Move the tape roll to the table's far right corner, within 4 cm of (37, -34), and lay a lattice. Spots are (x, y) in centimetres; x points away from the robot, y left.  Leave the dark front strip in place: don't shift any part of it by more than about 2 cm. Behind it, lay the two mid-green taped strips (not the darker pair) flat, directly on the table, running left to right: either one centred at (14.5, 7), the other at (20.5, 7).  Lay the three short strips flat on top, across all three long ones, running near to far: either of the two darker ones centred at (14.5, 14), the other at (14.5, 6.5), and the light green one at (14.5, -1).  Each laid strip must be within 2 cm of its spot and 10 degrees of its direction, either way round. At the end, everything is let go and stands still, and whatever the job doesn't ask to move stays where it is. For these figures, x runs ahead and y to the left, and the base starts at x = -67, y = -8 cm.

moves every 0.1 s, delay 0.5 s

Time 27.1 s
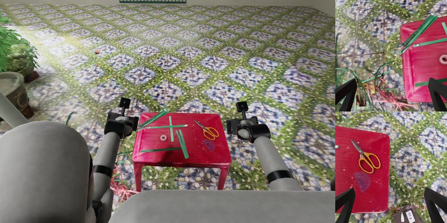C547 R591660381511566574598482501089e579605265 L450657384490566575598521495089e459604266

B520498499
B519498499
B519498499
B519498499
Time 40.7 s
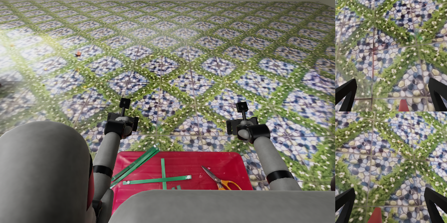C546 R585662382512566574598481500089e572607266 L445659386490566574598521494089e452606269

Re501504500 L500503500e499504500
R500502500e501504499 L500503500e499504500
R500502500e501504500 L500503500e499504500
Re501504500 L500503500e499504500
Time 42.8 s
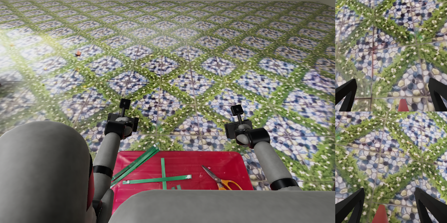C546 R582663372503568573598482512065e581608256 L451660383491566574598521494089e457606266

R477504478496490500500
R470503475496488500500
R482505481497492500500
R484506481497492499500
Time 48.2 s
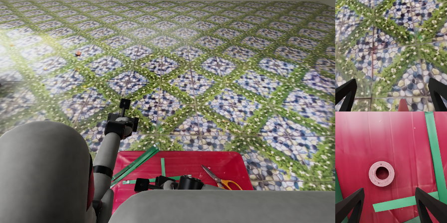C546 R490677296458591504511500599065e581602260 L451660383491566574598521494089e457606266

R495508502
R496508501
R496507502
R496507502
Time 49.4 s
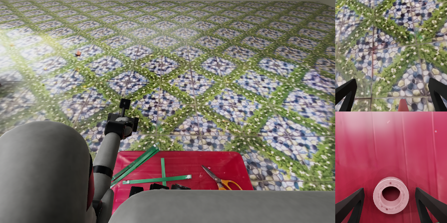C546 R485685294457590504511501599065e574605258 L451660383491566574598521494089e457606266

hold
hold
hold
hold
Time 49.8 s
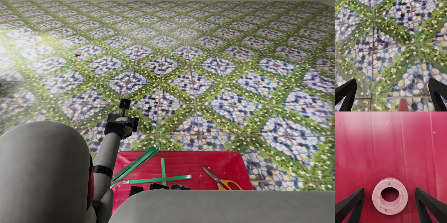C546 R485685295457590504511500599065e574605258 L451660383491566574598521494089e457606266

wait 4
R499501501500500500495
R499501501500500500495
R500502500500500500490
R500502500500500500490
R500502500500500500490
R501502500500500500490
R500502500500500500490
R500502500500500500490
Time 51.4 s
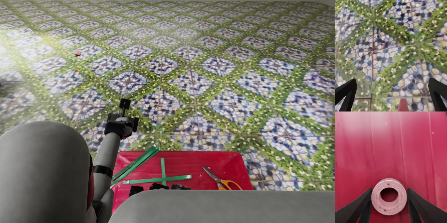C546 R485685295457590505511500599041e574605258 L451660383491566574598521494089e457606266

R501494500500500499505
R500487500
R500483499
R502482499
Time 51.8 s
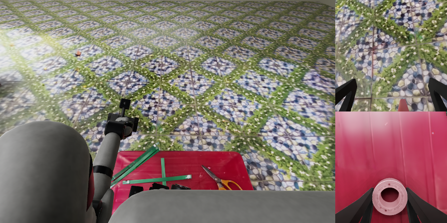C546 R485685295457590505511500599040e574605258 L451660383491566574598521494089e457606266

R502482498
R502490497
R502498498
R503503497
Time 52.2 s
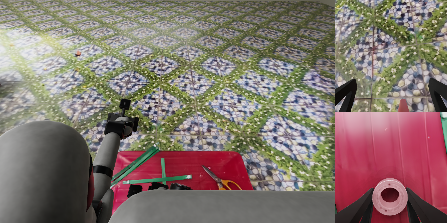C546 R484680295457590506512499599041e575605258 L451660383491566574598521494089e457606266

R502503497
R502502497
R502502497
R502502498
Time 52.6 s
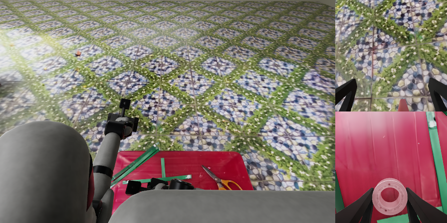C546 R484675296457590507512498599041e576604259 L451660383491566574598521494089e457606266

R501502498
R500502498
hold
R513501507500504500500
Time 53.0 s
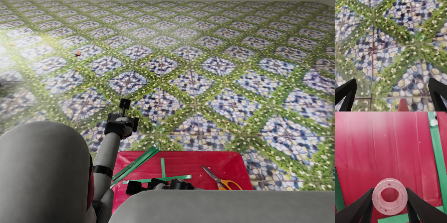C546 R485675296457590506512499599041e577604260 L451660383491566574598521494089e457606266

R527501514500508500500
R535502520500511500500
R535503518501511500500
R532503514500511500500
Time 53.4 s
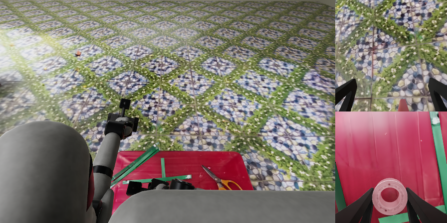C546 R485676295457590505512499599041e578604259 L451660383491566574598521494089e457606266

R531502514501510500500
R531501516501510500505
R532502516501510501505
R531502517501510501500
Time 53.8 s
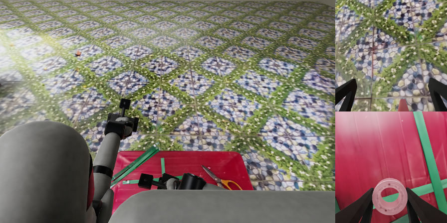C546 R495675301458590509522500598041e583603257 L451660383491566574598521494089e457606266

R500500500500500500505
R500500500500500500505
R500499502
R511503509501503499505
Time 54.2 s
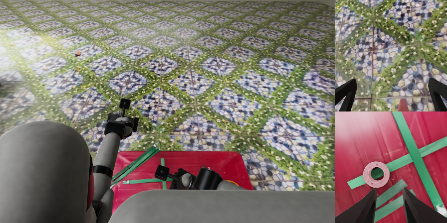C546 R510675308460590516538501593031e589601252 L451660383491566574598521494089e457606266

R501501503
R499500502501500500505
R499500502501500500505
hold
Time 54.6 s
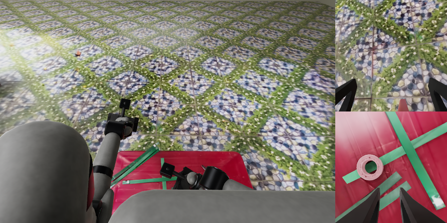C546 R514675309460590516541502591025e591601251 L451660383491566574598521494089e457606266

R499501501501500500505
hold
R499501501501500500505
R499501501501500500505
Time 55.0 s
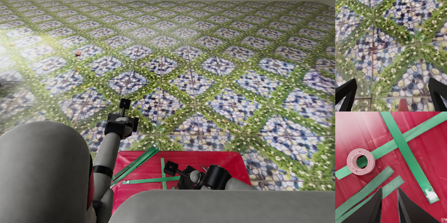C546 R514675309461591516541502591017e592601251 L451660383491566574598521494089e457606266

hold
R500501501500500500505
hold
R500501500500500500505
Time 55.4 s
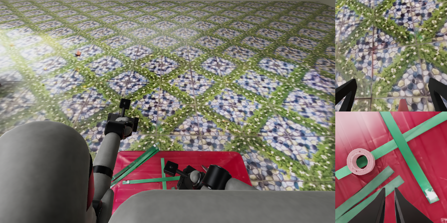C546 R514675309461591516541501591010e592601251 L451660383491566574598521494089e457606266

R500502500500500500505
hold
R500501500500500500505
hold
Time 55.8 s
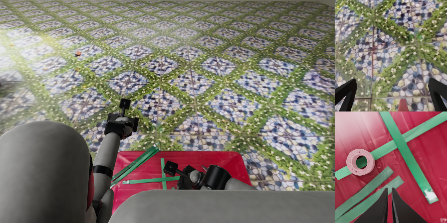C546 R514675309461591517541501591003e592601251 L451660383491566574598521494089e457606266

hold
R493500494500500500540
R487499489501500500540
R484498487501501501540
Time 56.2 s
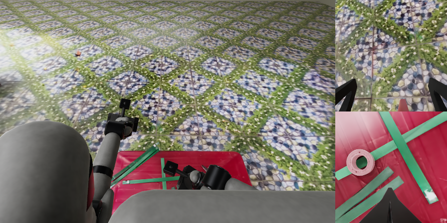C546 R514675309461591517541501591000e591601250 L451660383491566574598521494089e457606266

R488499489500501500535
R492500492500501499522
R493499495500500500509
R495500495
R495500494
R495500494
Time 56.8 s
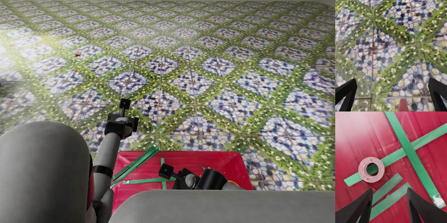C546 R509674305461590518542500591057e590602249 L451660383491566574598521494089e457606266

R494500494501501500500
R497501497
R498501497
hold
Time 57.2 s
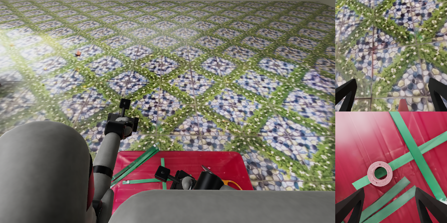C546 R507674304460590518541500591065e588603248 L451660383491566574598521494089e457606266

hold
hold
hold
hold
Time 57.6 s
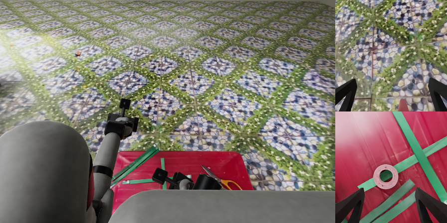C546 R505673302460590519542499591065e587604247 L451660383491566574598521494089e457606266

hold
hold
hold
R496511500
R493519501
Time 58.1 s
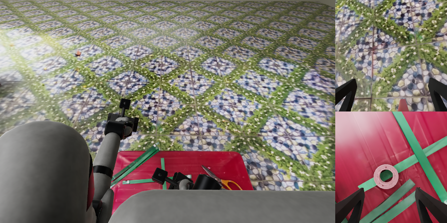C546 R505673302461590519542499591065e586604247 L451660383491566574598521494089e457606266

R492522500
R494518501
R496512503
R498511503
R499511503
R499511502
R499511503
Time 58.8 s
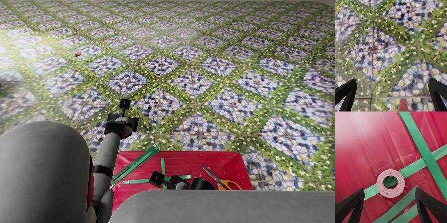C546 R501679301460590519542499591065e583606247 L451660383491566574598521494089e457606266

R499511502
R499511502
R500507502
R501504502
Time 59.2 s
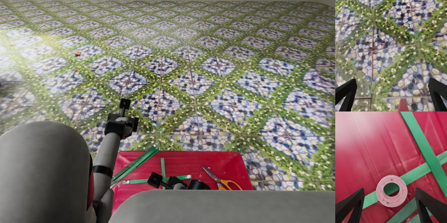C546 R500682302460590519542499591065e581607247 L451660383491566574598521494089e457606266

R501503502
R501503502
R501503502
R502504502
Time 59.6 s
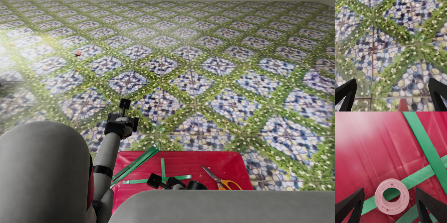C546 R499685302460590519542499591065e580607248 L451660383491566574598521494089e457606266

R502504501
R501503500
hold
hold
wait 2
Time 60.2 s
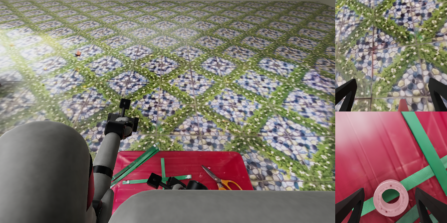C546 R500685303460590519542499591065e579607248 L451660383491566574598521494089e457606266

R500501500500499500495
R500501500500499500495
R500502500499500500490
R500502500500500500490
R500501499500500500490
R500501500500500500490
R499500500500500500490
R500501500500500500490
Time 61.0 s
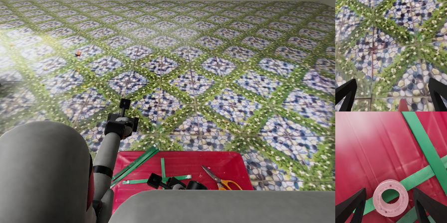C546 R500685303460590519542499591057e579607248 L451660383491566574598521494089e457606266

R500501500500500500490
R500501500500500500495
R500501500500500500495
R500497500500500500495
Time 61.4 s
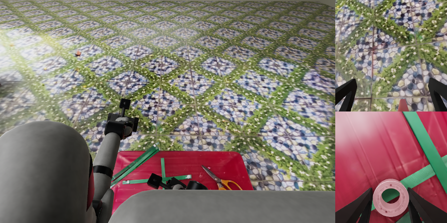C546 R500685303460590519542499591043e579607248 L451660383491566574598521494089e457606266

R500493500500500500505
R500487500
R500484499
R501482499
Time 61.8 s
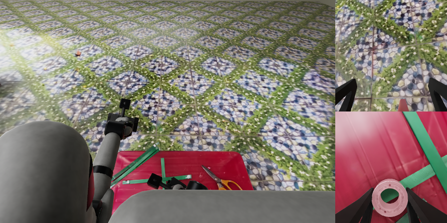C546 R500685303460590519542499591040e580607248 L451660383491566574598521494089e457606266

R500481499
R501489500
R501497500
R502502499
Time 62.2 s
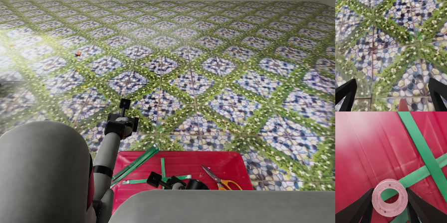C546 R500681303461590520542498591040e580607248 L451660383491566574598521494089e457606266

R501502499
R501502499
hold
hold
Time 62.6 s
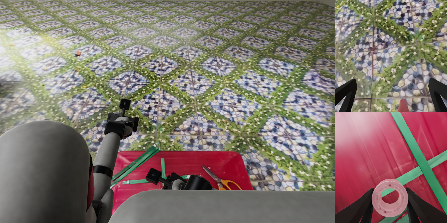C546 R499675303460590520542498591040e582606248 L451660383491566574598521494089e457606266

hold
hold
R513501506500503500500
R527501513500507500500
